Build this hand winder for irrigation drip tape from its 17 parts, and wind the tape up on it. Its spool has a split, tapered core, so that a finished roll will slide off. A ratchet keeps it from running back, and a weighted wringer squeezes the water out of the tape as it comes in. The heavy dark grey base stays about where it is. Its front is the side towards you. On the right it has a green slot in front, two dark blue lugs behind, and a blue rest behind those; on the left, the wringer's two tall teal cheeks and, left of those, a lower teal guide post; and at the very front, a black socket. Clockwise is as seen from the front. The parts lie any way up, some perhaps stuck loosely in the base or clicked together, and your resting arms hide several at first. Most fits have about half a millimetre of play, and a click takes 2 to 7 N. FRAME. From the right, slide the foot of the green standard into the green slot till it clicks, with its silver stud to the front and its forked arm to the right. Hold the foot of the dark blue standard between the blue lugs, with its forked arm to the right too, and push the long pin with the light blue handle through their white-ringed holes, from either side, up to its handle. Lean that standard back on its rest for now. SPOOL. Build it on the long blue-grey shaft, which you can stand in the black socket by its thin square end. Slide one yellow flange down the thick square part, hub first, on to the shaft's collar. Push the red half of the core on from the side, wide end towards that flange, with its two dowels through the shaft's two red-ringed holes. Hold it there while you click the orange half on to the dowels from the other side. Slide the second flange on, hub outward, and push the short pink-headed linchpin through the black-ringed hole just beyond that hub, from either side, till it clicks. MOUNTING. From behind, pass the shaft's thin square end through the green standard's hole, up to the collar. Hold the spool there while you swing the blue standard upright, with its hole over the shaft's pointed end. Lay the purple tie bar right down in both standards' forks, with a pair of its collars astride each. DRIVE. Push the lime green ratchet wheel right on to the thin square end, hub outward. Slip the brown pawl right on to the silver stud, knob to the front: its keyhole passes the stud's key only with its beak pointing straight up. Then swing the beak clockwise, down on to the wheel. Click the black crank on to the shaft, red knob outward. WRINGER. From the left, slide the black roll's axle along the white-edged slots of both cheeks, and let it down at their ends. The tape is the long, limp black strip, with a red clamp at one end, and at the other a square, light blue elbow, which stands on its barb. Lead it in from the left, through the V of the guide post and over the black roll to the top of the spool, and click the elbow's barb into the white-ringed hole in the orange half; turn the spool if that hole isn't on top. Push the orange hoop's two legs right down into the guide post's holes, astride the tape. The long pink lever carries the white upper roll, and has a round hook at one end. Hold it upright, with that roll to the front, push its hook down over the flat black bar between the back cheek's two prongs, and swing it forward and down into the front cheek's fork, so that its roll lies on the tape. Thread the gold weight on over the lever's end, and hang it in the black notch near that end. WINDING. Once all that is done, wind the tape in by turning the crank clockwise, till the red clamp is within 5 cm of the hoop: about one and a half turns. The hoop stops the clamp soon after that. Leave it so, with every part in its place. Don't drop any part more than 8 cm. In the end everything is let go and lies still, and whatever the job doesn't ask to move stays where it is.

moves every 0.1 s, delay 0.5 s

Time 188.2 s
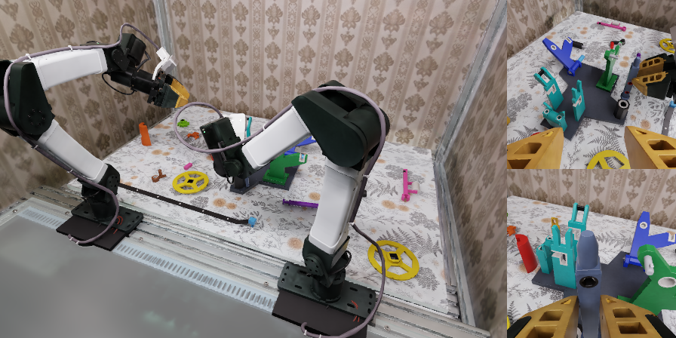C535 R497614435517527595599492485014 L456585449591542508511495401045

R487492500505496510490
R487492500505496510490
R490492499504497508490
R493493498503498506490
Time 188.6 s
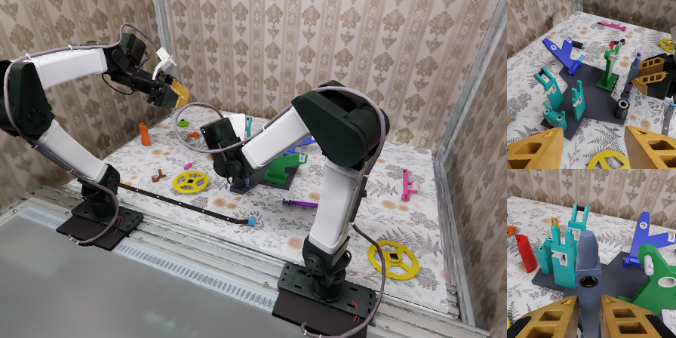C535 R497614435517527595599493484014 L456585449591542508511495401045

R496494497502498505490
R498494496502499503490
R501495495501499501490
R503495494501500500490
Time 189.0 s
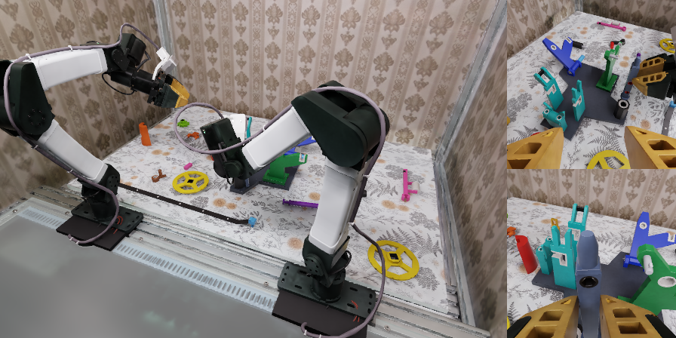C535 R498614435517527595599493484014 L456585449591542508511495401045

R502495494
R502495494
R502495494
R502495494
R502495494
R502495494
R502496495
R503496498
R503496500
R502496501
R502496501
R502496501
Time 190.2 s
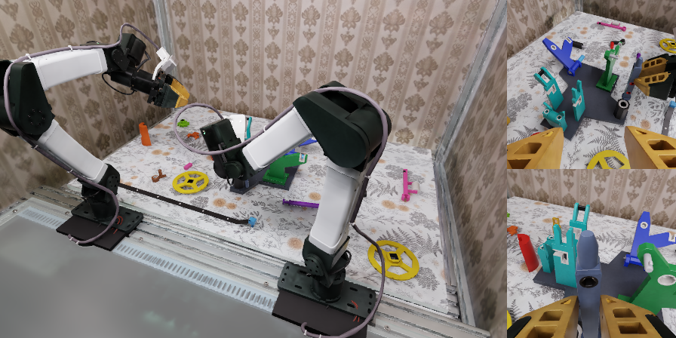C535 R497614434516527595599493486014 L456585449591542508511495401045

R502496501
R501496501
R501496501
R501496502
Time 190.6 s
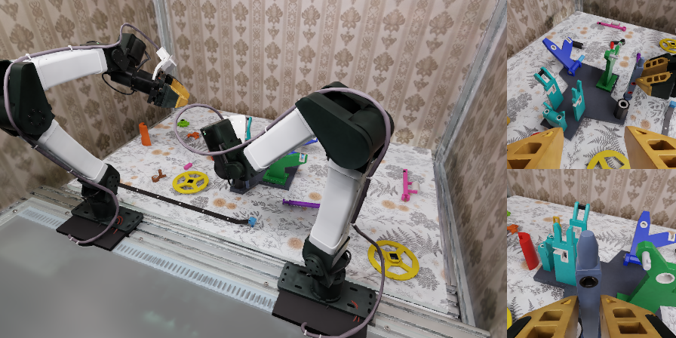C535 R498614433516527595599492486014 L456585449591542508511495401045

R501496501
R501496501
R501496501
R501497501
R500497501
R500498502
R500498501
R500498501
R499498501
R497486503501499503490
R494474504501499504490
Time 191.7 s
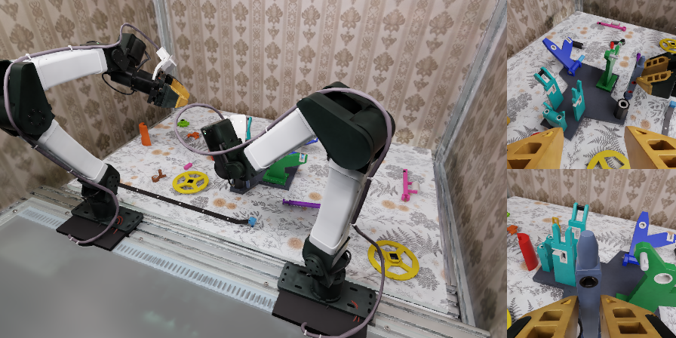C535 R498614433516527595599492485014 L456585449591542508511495401045

R489468507504498508490
R484469510505497511490
R487491508503497508490
R485502507502496508490
R484507507502496508490
R484508508502496508490
R485511507501496508490
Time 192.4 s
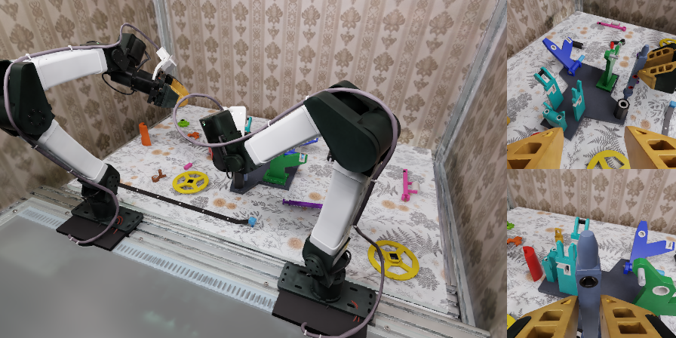C535 R497607434516524596599496485014 L456585449591542508511495401045

R485513505501495508490
R485515504500494507490
R485516503500494507490
R484516503499494506490
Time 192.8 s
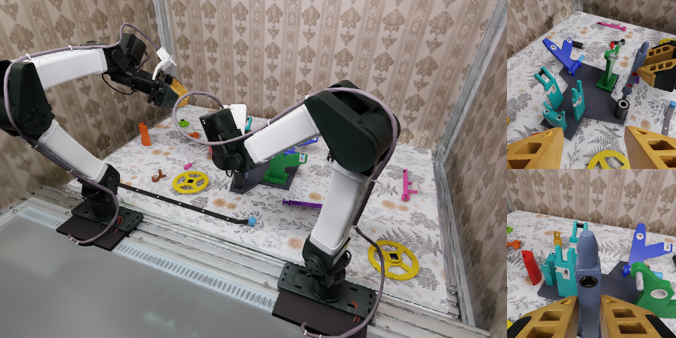C535 R497607435517523596599497483014 L456585449591542508511495401045

R484517502498494505490
R484516502498493505490
R484515502498493505490
R484514501498493505490
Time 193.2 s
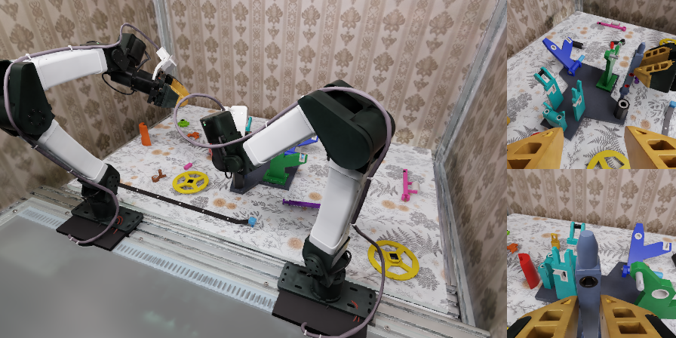C535 R498608436519522596598498481014 L456585449591542508511495401045

R484514502498493505490
R484514502498493505490
R484514502498493505490
R485512500498493505490
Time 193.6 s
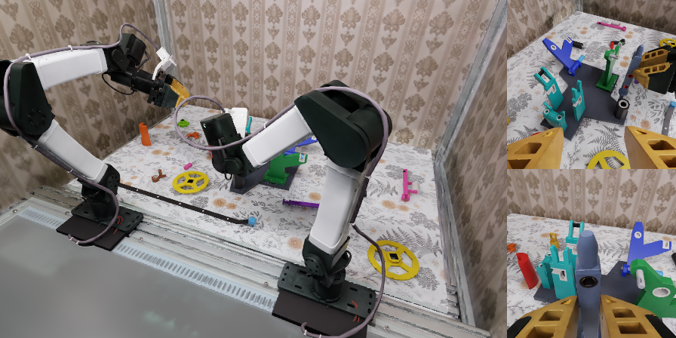C535 R498609436519522596598498480014 L456585449591542508511495401045

R485509499498493504490
R486507498498493504490
R486506499498493503490
R486506499498493503490
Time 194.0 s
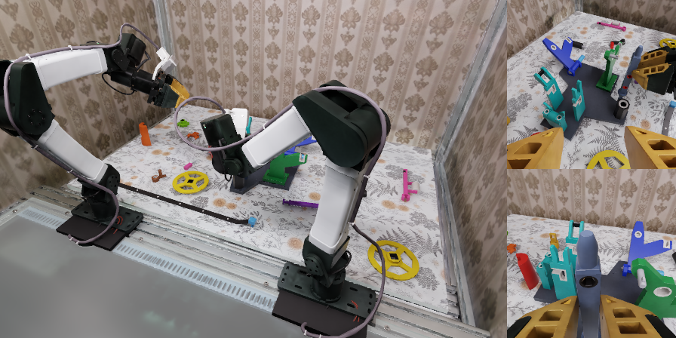C535 R498609437520521596598499480014 L456585449591542508511495401045

R490504499498494503490
R493503500499496502490
R496502500499497502490
R498500500499498501490
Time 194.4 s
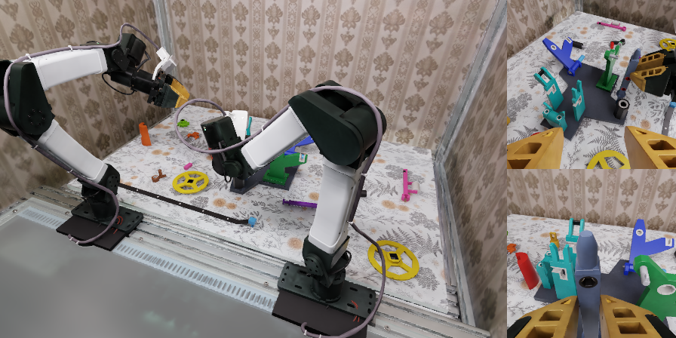C535 R498611437520521596598500480014 L456585449591542508511495401045

R501499501
R504498501500500500490
R506498501
R505497500
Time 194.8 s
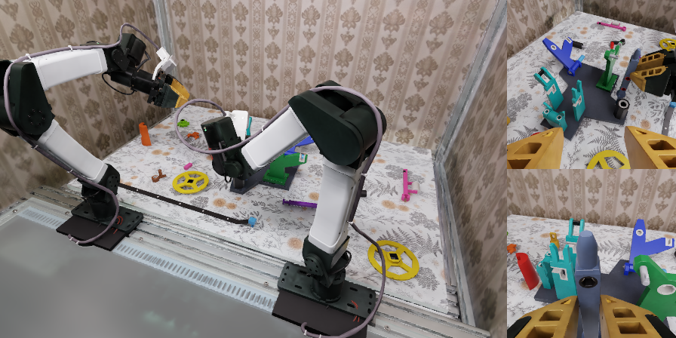C535 R498611437520521596598500480014 L456585449591542508511495401045

R505497500
R505497500
R505497500
R505497500
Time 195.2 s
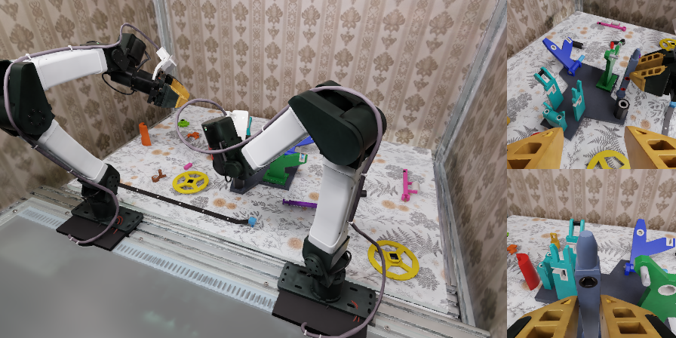C535 R498611437519521596598501480014 L456585449591542508511495401045

R505497500
R504497499
R504498499
R504498499
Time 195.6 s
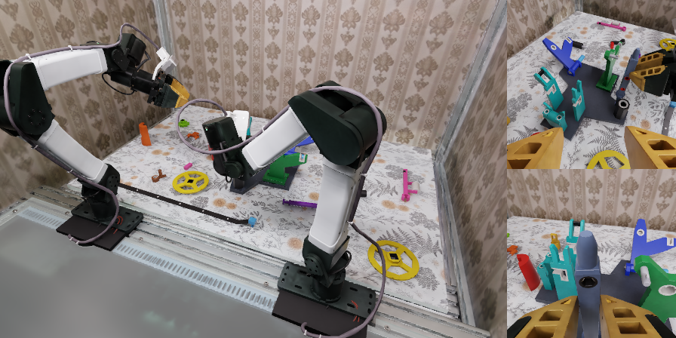C535 R498611437519521596598502480014 L456585449591542508511495401045

R504499499
R504499499
R503500499
R503501500
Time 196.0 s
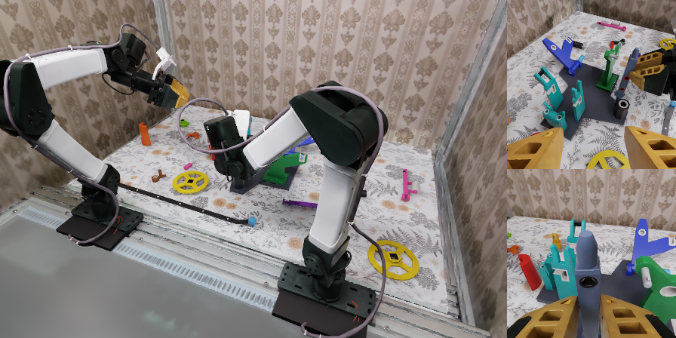C535 R498610438518521596598502481014 L456585449591542508511495401045

R503501500
R502501500
R502501500
R502501500
